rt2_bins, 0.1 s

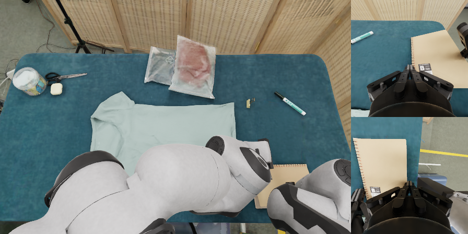R 264 -397 64, -21 -2 -98, -97 -10 21, 1. L 415 -347 25, 6 -68 -73, -100 -9 0, 1. Camera 246 -31 853, 36 2 -93, 7 -100 0

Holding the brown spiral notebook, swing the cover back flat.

0 132 128 136 128 128 128 255 128 128 128 128 128 128 255
